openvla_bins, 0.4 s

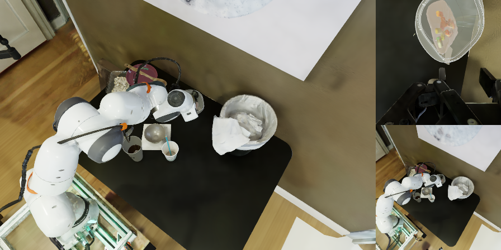R 31 -106 1286, 24 0 97, 41 -91 -10, 49. Camera 1291, 2 -47 -88

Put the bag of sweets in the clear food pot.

152 149 150 121 125 165 144
